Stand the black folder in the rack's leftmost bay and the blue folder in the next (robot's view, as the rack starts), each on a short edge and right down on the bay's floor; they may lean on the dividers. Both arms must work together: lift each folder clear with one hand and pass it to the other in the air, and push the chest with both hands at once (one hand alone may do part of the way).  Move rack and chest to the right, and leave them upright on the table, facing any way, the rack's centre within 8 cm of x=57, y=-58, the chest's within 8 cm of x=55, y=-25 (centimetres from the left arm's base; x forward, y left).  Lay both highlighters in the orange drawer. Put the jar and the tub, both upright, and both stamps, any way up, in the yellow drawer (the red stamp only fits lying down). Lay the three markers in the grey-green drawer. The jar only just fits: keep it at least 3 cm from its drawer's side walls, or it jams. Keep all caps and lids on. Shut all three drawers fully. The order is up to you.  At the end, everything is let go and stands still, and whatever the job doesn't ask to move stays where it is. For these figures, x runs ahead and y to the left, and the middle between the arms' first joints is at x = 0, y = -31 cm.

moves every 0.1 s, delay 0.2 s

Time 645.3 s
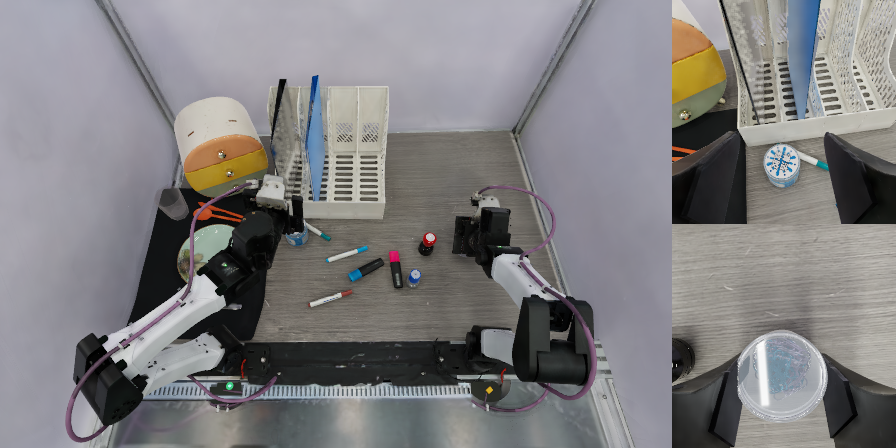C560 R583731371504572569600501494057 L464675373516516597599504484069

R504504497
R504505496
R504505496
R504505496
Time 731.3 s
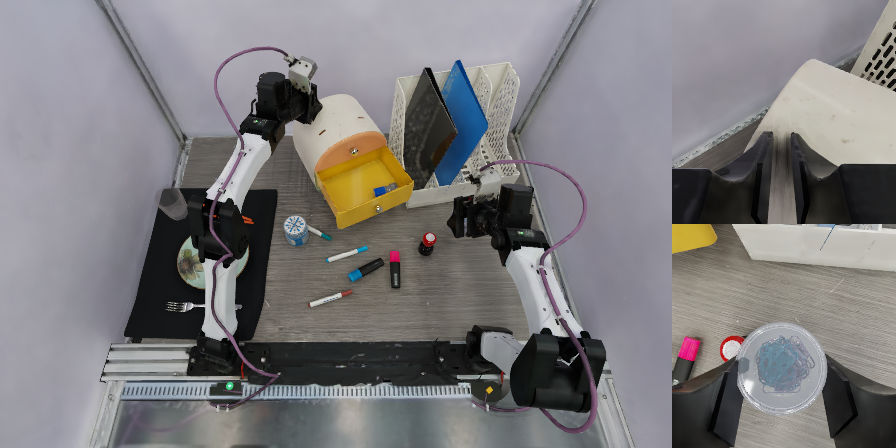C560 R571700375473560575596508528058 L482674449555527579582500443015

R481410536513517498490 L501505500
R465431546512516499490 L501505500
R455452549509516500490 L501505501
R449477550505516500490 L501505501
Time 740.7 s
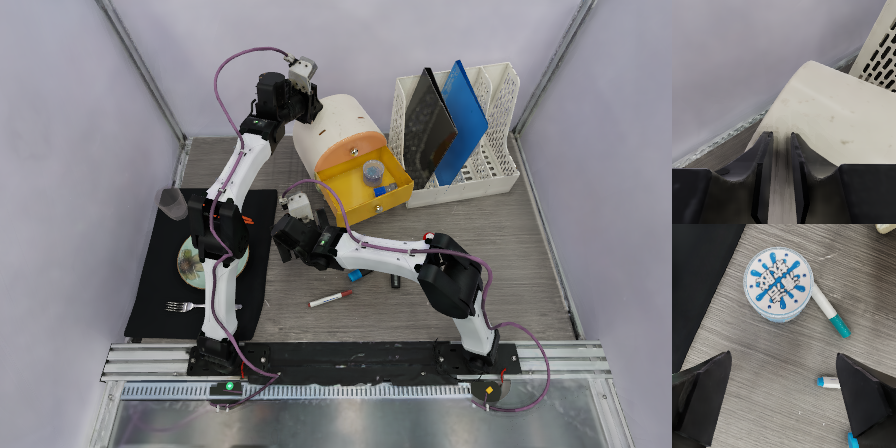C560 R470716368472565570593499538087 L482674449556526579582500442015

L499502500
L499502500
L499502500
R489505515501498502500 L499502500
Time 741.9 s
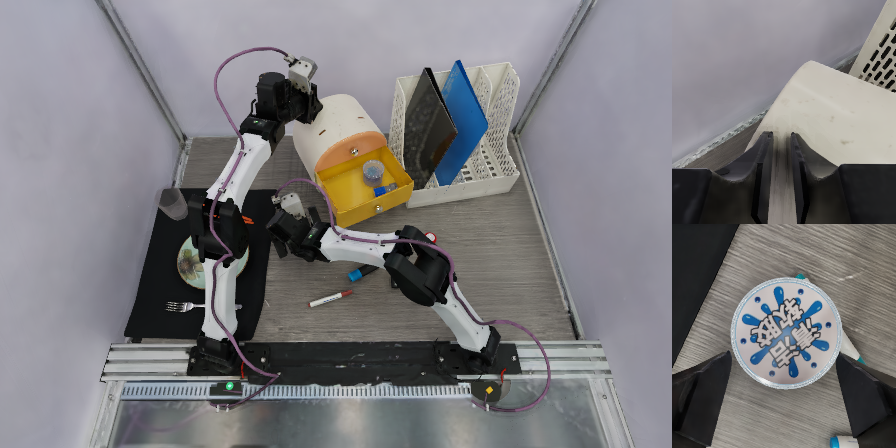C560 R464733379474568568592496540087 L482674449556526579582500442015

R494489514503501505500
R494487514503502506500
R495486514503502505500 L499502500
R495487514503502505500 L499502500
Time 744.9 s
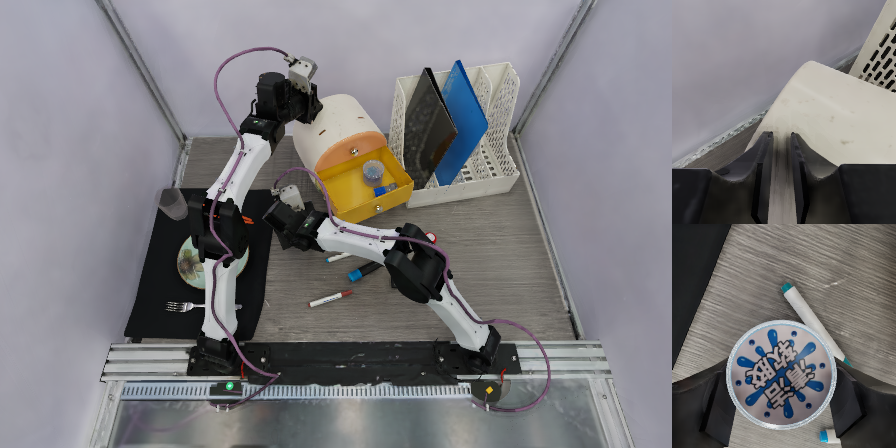C560 R467727380479572566593493537065 L482674449556526579582500442015

R558404458505508503490 L499502500
R560411462504508503490
R547423474504503504490 L499502500
R535433482504499505490 L499502500
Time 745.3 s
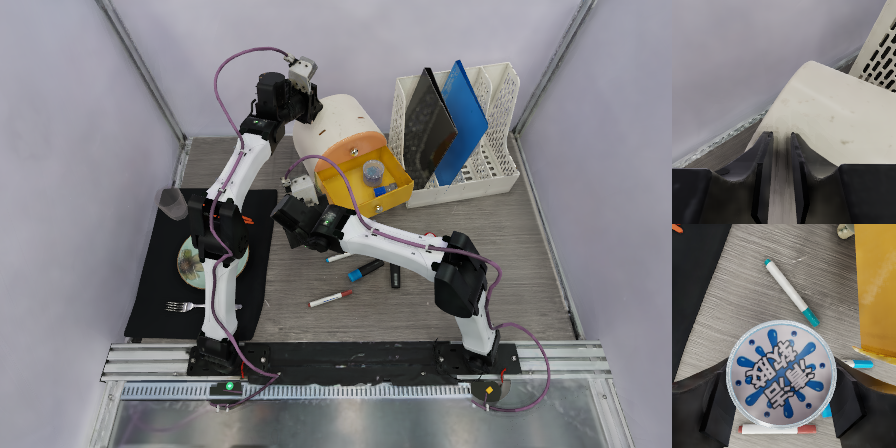C560 R477700368478569569594497534065 L482674449556526579582500442015

R531449511505499504490 L499502500
R532459536505501504490 L499502500
R534474562504503502490 L499502500
R537484579503506501490 L499502500
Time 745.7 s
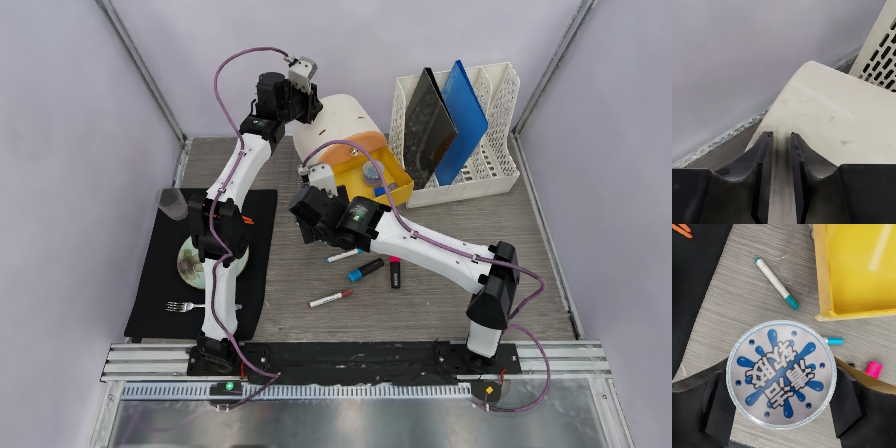C560 R486684364476567570594499534065 L482674449556526579582500442015

R531491583503506501490 L499502500
R522502583502505500490 L499502500
R514505568502504501490
R509499555503504503490 L499502500
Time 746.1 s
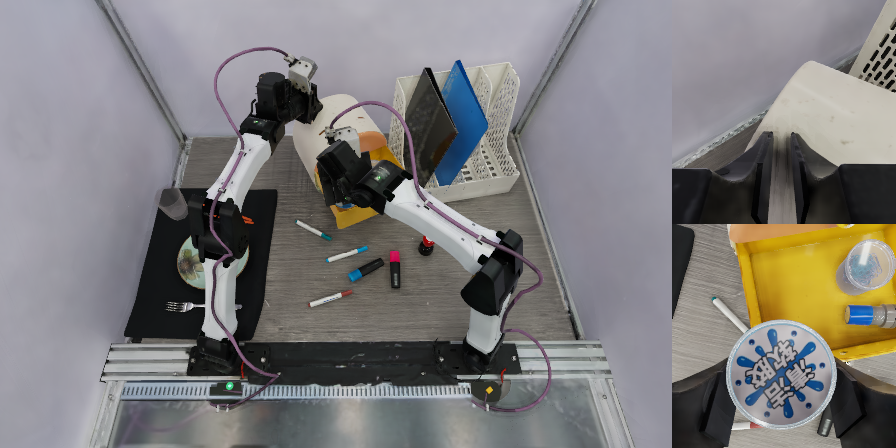C560 R500683387484568572597498524065 L482674449556526579582500442015

R502488532505502504490 L500502500
R496479517506500505490 L499502500
R495477508506499505490
R496479506505499505490 L499502500
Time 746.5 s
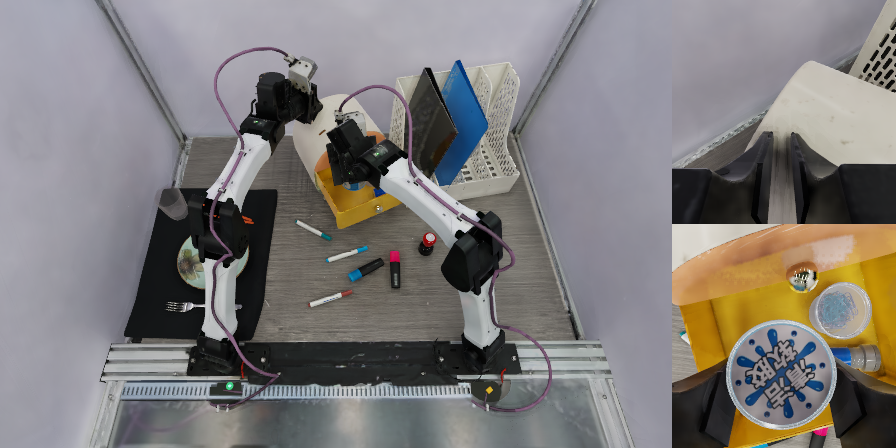C560 R505689402489570571598496519065 L482674449556526579582500442015

R497481505505499504490 L499502500
R497481506505500504490 L499502500
R498482505505500504490 L499502500
R499485504504500503490 L499502500
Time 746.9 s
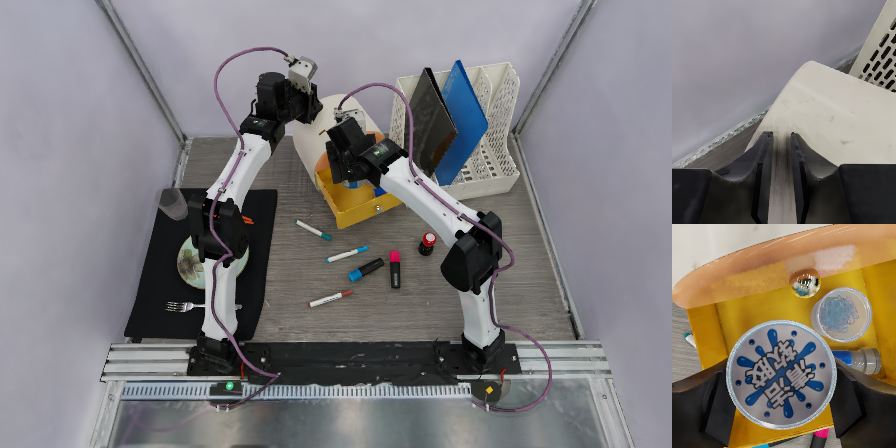C560 R504688403488569571598497520065 L482674449556526579582500442015

R500491503502500502490 L499502500
R502494501 L500502500
R502495500 L499502500
R502498500
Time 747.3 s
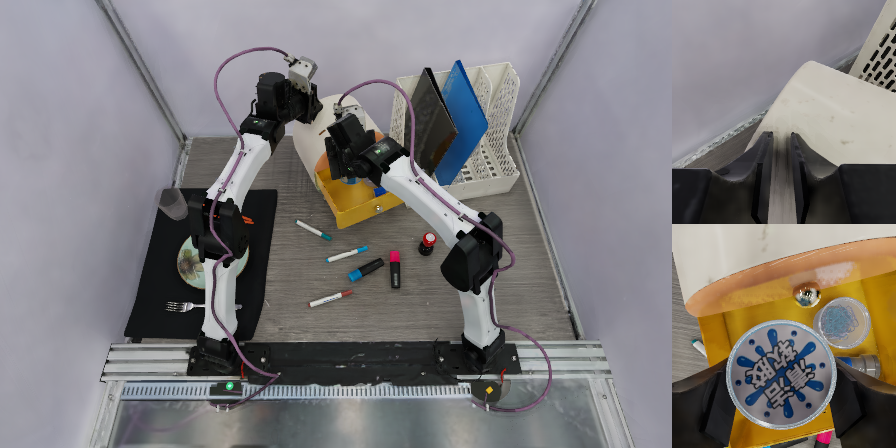C560 R503685404486566573598498520065 L482674449556526579582500442015

R502498499
R501499499
R501499498 L500502500
R501499498 L500502500
R501499498 L499502500
R501499499
R501499499 L499502500
R501499499 L499502500
R501499499 L499502500
R501499499 L499502500
R498509506502501501490 L499502500
R494520513504501503490 L499502500
R494532515503501503490
R494541514 L499502500
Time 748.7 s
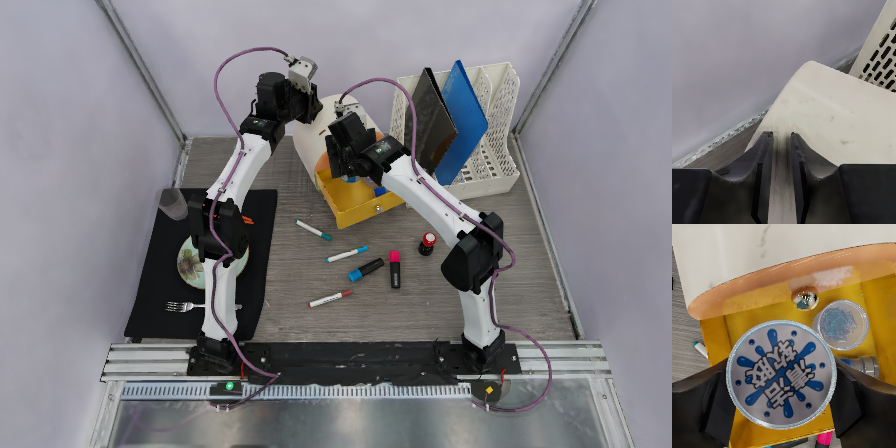C560 R503684405486566574598499520065 L482674449556526579582500442015

R494541513501500501490 L499502500
R492539511 L499502500
R493537508501500500490 L499502500
R495539506500500499490
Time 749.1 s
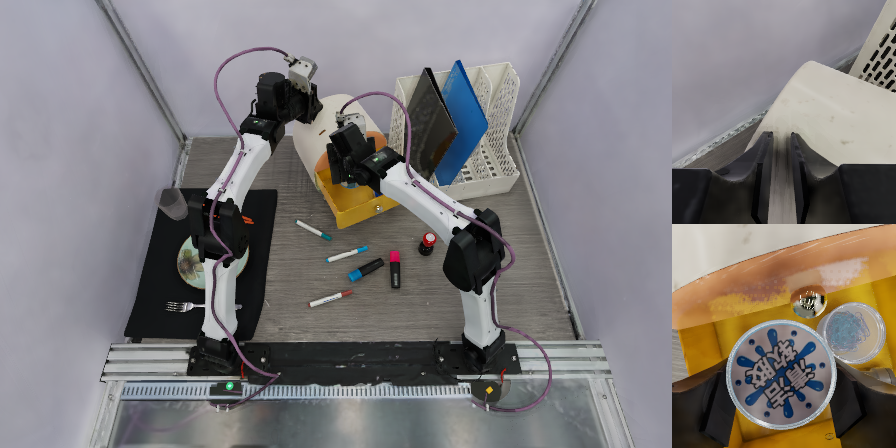C560 R503694407486565574598500519065 L482674449556526579582500442015

R497534504 L499502500
R498529503 L500502500
R498523502 L499502500
R498520502 L499502500
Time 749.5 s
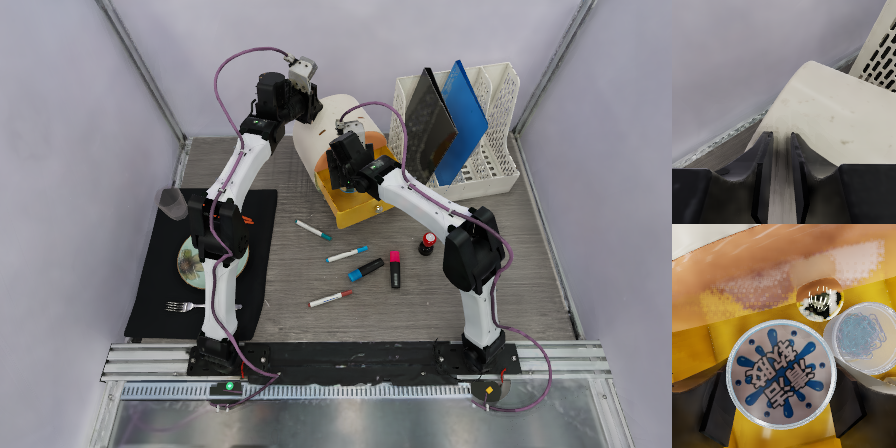C560 R502700408485565575598500519065 L482674449556526579582500442015

R498518502498500498514 L499502500
R499518501498500498512 L499502500
R499519501498500498511 L499502500
R500520500497500497500 L499502500
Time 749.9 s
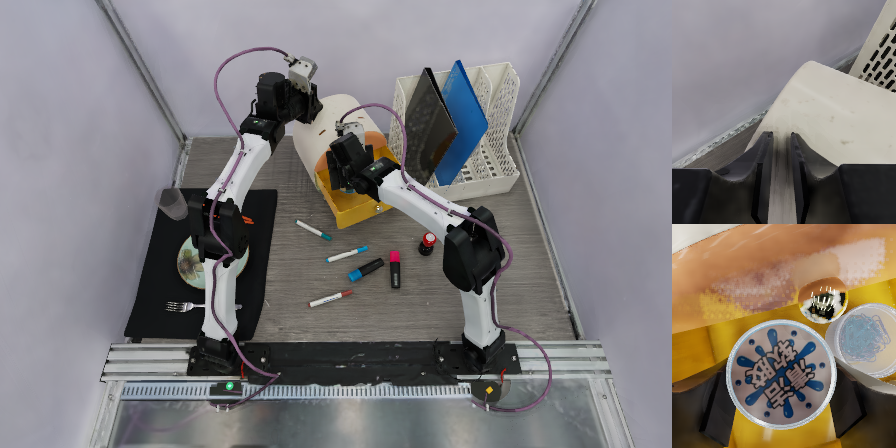C560 R502701408485564575598501519071 L482674449556526579582500442015

R501521498496500496500 L499502500
R502521497496500496500 L499502500
R502519497496500496500 L499502500
R507498488495500496500
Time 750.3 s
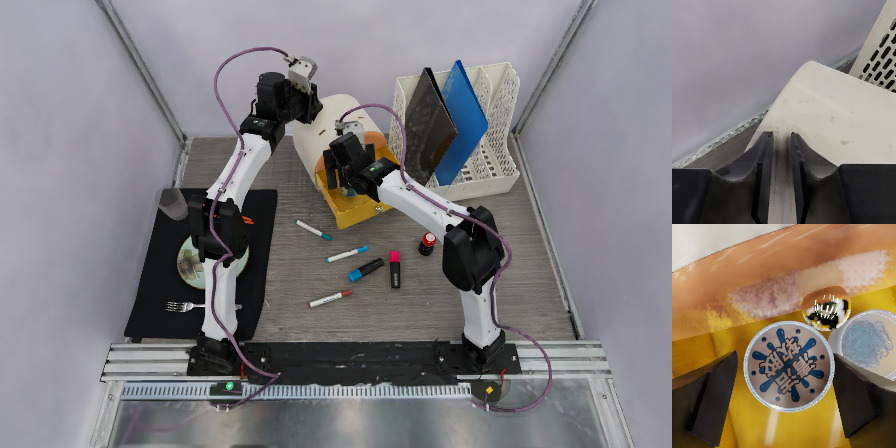C560 R501701409484563576598501519077 L482674449556526579582500442015

R511475481494501496500
R513454479494501499500 L499502500
R512436480496501504500
R518440474494502504500 L499502500
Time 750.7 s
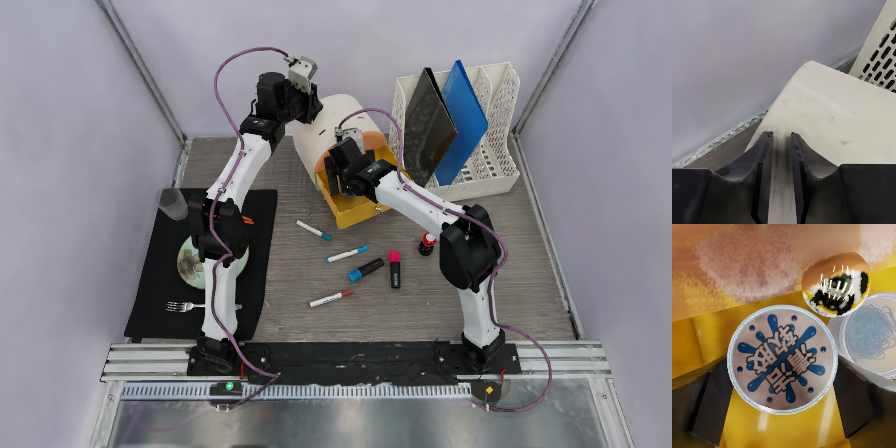C560 R503705407488569572598497519077 L482674449556526579582500442015

R526451464490502502500
R540454457489502502493
R549452455489503503493
R555462455490503504491
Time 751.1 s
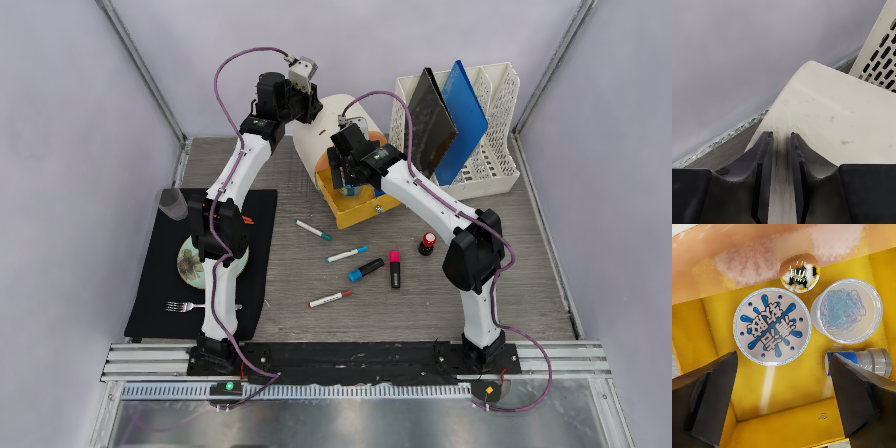C560 R507694402489573567598498518076 L482674449556526579582500442015

R557476456491503505495 L499502500
R558504452488502502493 L499502500
R556525450485501500500
R553535449483501500494
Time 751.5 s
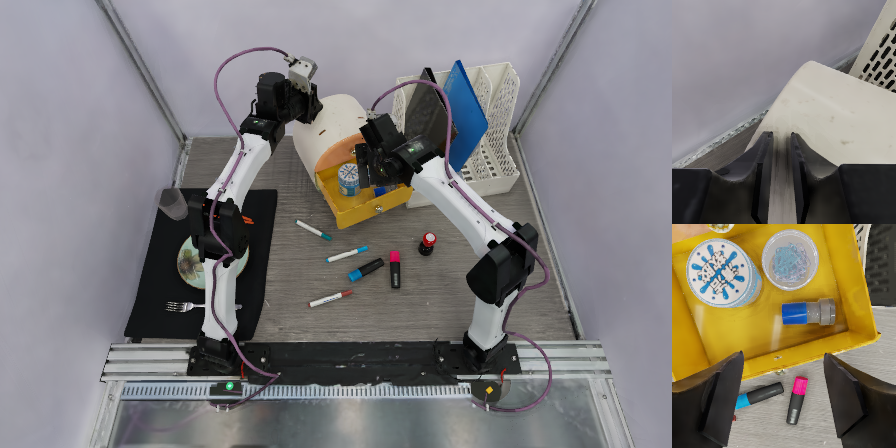C560 R523686392491578562599501514066 L482674449556526579582500442015

R551538450483501500500 L499502500
R552535451484504501500 L499502500
R552533453485506500500
R542525462489506500500
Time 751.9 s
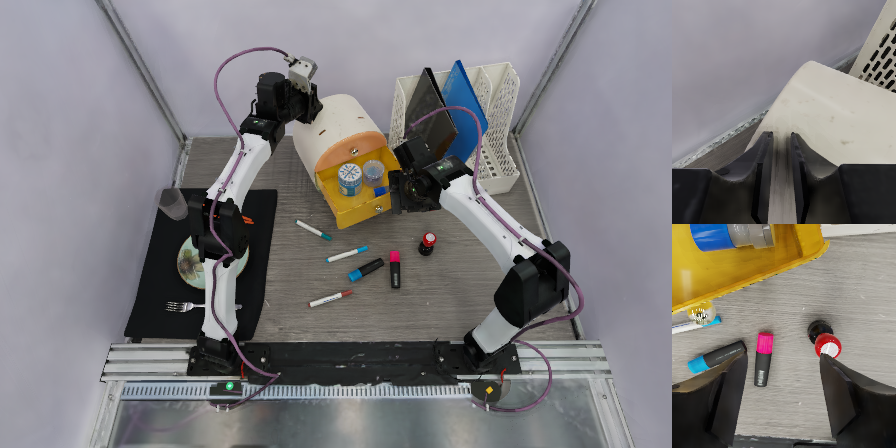C560 R542700377496589546600499509060 L482674449556526579582500442015

R531518471491506500500
R514506482495503501500
R505499489498501502500
R500494493 L499502500
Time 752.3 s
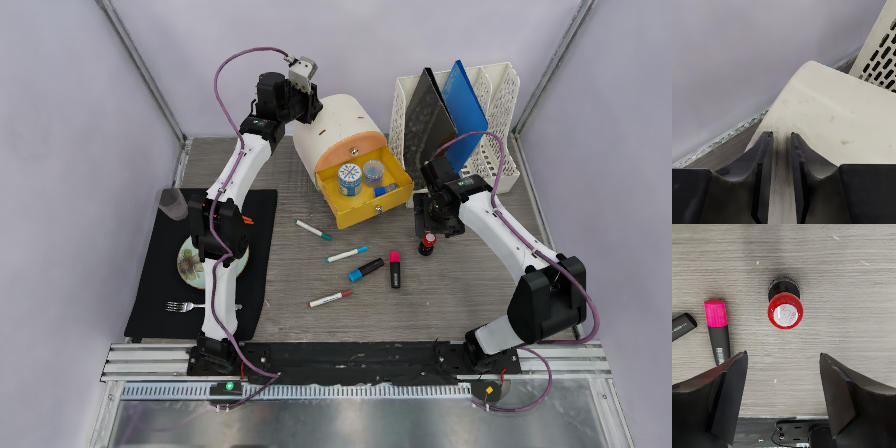C560 R556710366502594534600497501060 L482674449556526579582500442015

R499493493
R499492494 L499502500
R500492494
R500493494 L499502500
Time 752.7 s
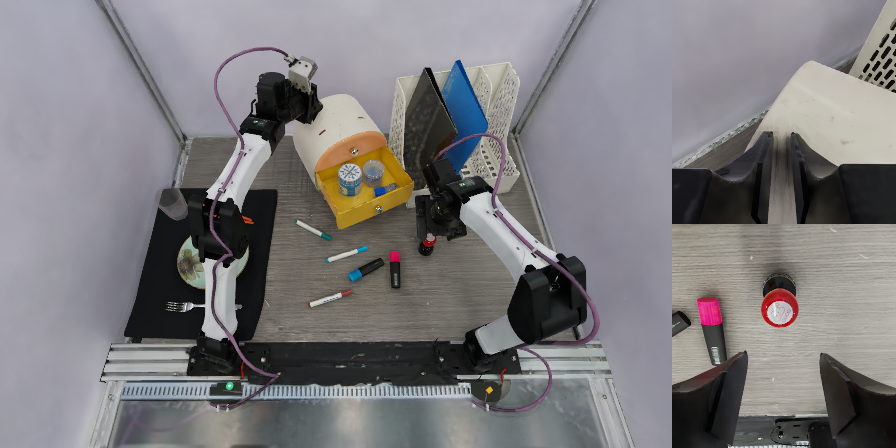C560 R556711365502595532600498500060 L482674449556526579582500442015

R501496495
R501499496
R501502497 L499502500
R501502498 L499502500
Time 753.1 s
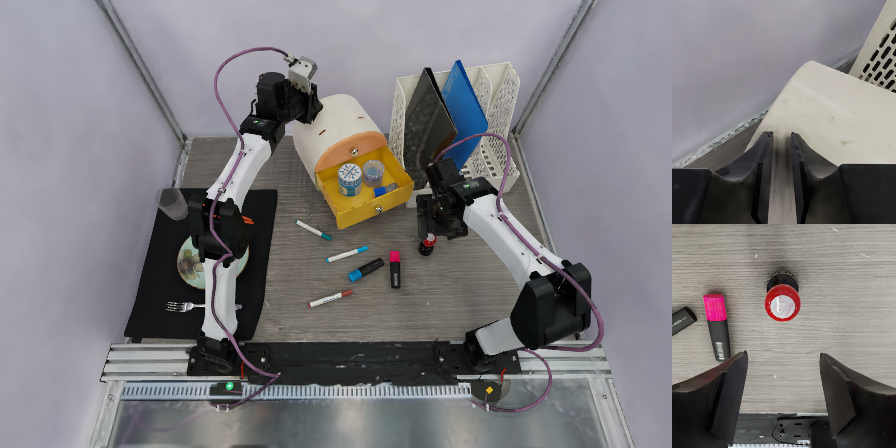C560 R556709365500594534600500500060 L482674449556526579582500442015

R500501500 L499502500
hold
hold
hold
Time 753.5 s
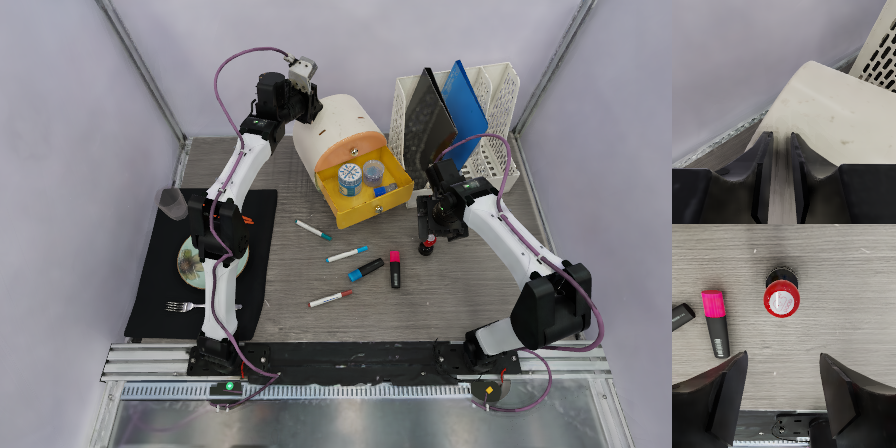C560 R556709364500594533600500500060 L482674449556526579582500442015

R499515512502500501500 L500502500
R498529524504500502500 L499502500
R497541526503500501500 L500502500
R496546525
R494537520502499501500
R495527517503499501500 L499502500
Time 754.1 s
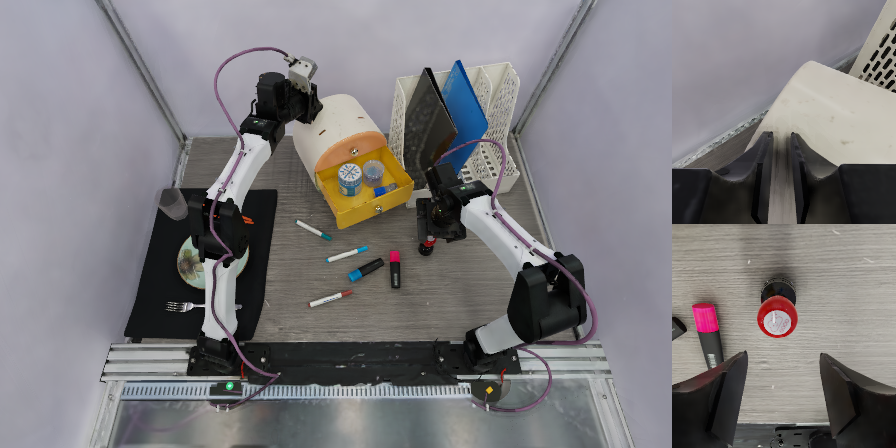C560 R557717366501595532600499500060 L482674449556526579582500442015

R495516514503499501500
R496510511
R497506507
R498505506
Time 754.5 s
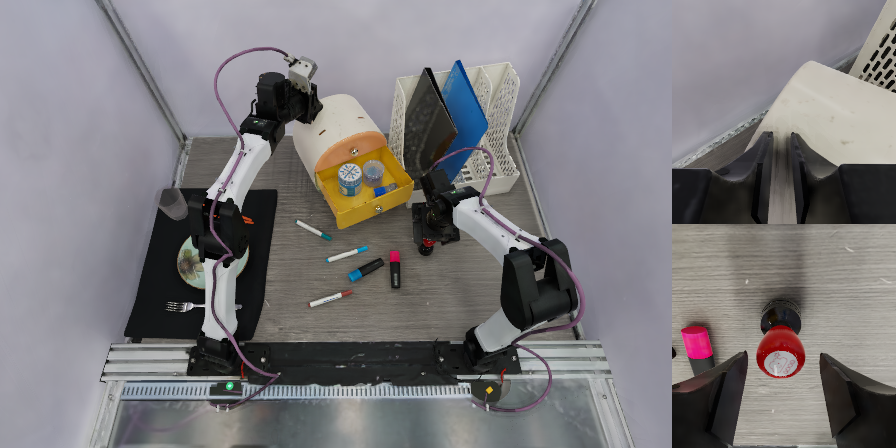C560 R556725369501595531600499501060 L482674449556526579582500442015

R498505504 L499502500
R499505503
R499505503
R499504502 L499502500
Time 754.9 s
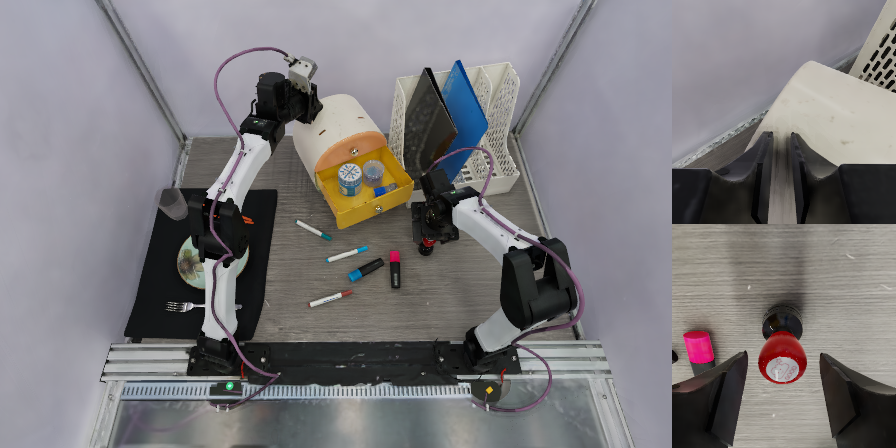C560 R556726370500595533600500501060 L482674449556526579582500442015

R499502502 L499502500
L499502500
hold
L499502500
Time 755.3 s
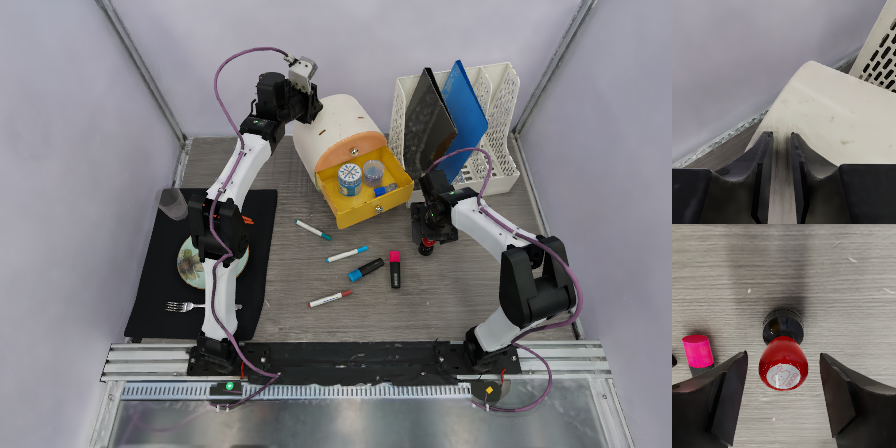C560 R556727371500594533600500501060 L482674449556526579582500442015

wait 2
L499502500
R500500500499500500460 L499502500
R500500500500500500460
R500500500500500500460 L499502500
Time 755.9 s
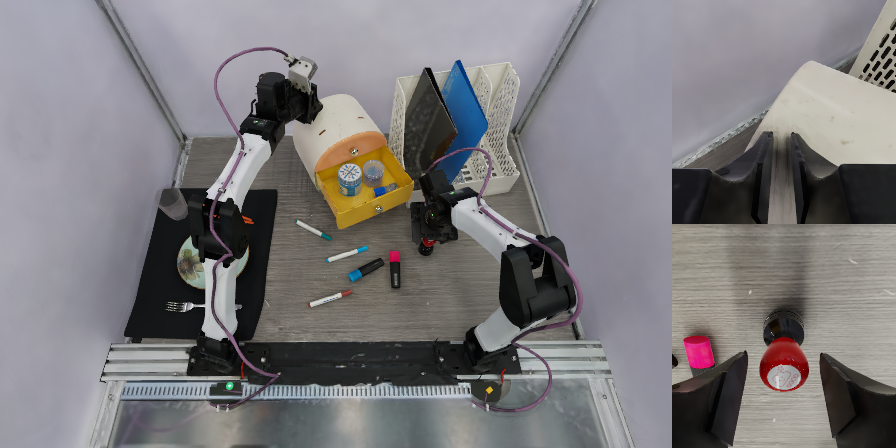C560 R556727371500594533600500501055 L482674449556526579582500442015

R500500500500501500465 L499502500
R500500500500501500465 L499502500
R500500500500501500465 L499502500
R501488490496498501490 L499502500
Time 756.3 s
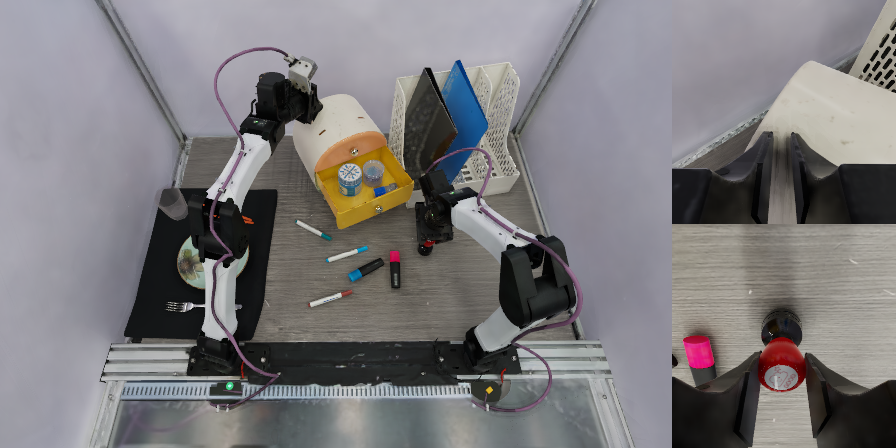C560 R556727371500594533600500501035 L482674449556526579582500442015

R502477481493496502490
R495456480494491506490 L500502500
R487437485499487510490
R476421498505481518490
R469417504507477524490
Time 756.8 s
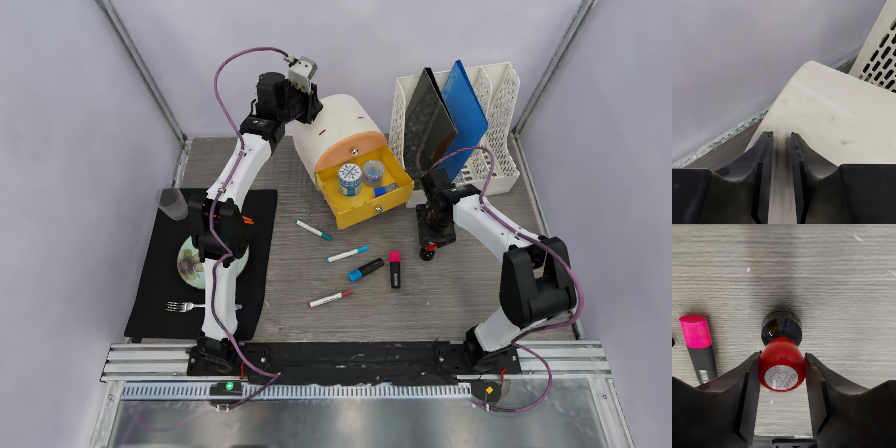C560 R556723367497596526600502504035 L482674449556526579582500442015

R465415507509473528490
R462414508510471531490 L499502500
R453409519518467533490 L499502500
R445405532525465535490
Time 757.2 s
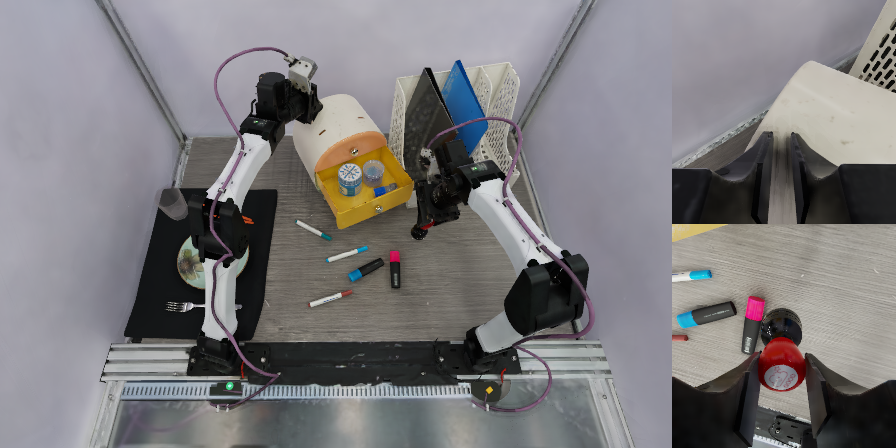C560 R548699372472590533595521523035 L482674449556526579582500442015

R437427532523464536490
R433448528519463537490
R433478523514464535490 L499502500
R433494522512466533490 L499502500
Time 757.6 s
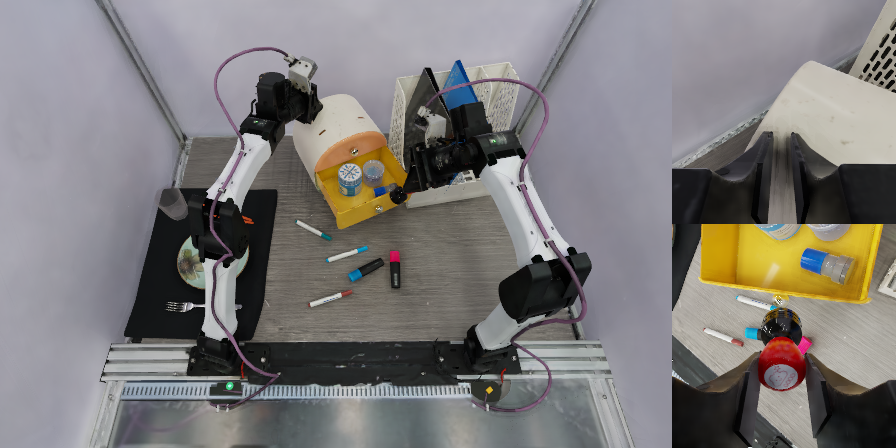C560 R535676382437569536574540554035 L482674449556526579582500442015

R445501519511473527490 L499502500
R457506513509479520490
R471499504508486514490
R481491499507490510490 L499502500
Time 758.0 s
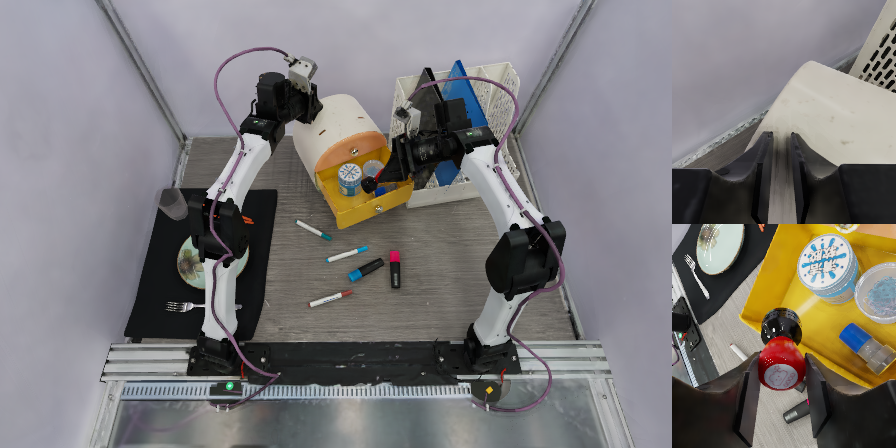C560 R520680391415548521548553570035 L482674449556526579582500442015

R486487496507492507490
R488486494506493506490 L499502500
R489487494505494505490
R490488494504494504490
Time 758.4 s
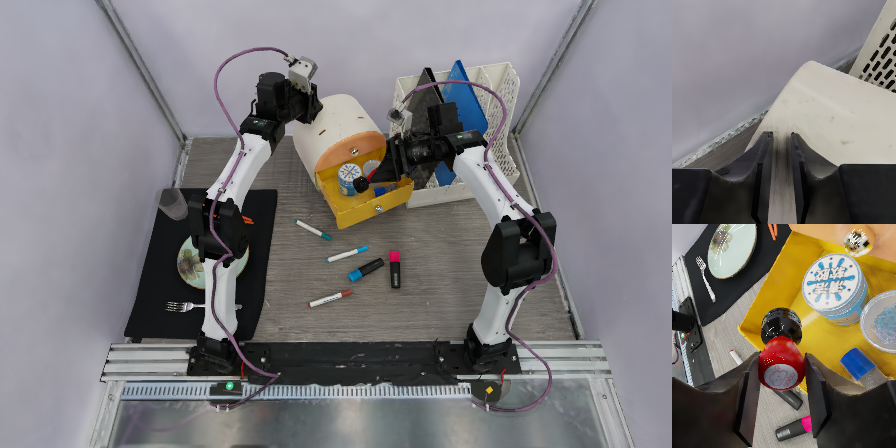C560 R517682393411542518540554574035 L482674449556526579582500442015

R491490494503495504490 L499502500
R495492495502497502490
R498493498
R500495500 L500502500
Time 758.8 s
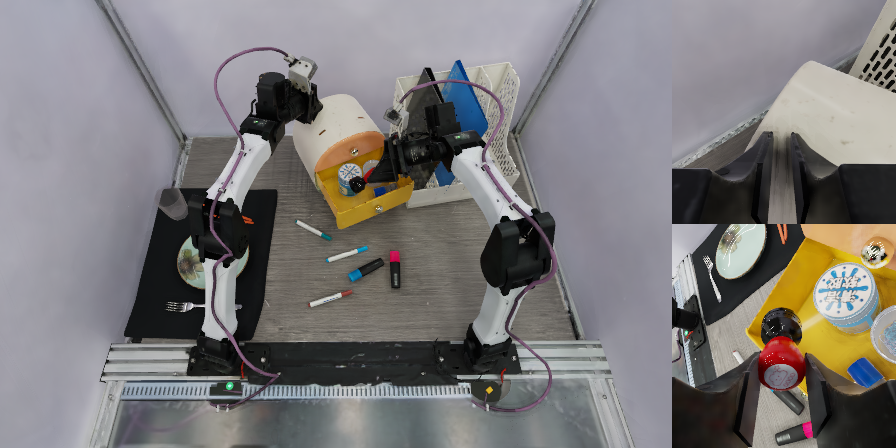C560 R514681392409539515535553577035 L482674449556526579582500442015

R501496500 L499502500
R501496500 L499502500
R501496500
R501496500
R501496500 L499502500
R501496500 L499502500
R501496500
R501498500
